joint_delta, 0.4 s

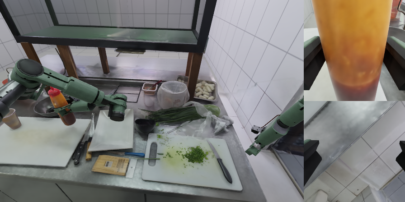R joints 125 -61 -73 -117 45 141 -16, 489 -447 80, 23 1 -97, 63 -76 14, 75. L joints -7 80 36 -76 -78 116 -154, 663 446 182, 19 95 -26, 98 -19 0, 58. Torso joints 643. Base. Head 0 37. Camera 101 -1 631, 80 0 -60, -1 -100 -1

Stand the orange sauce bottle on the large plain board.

L552523515549515472493496 B500500500
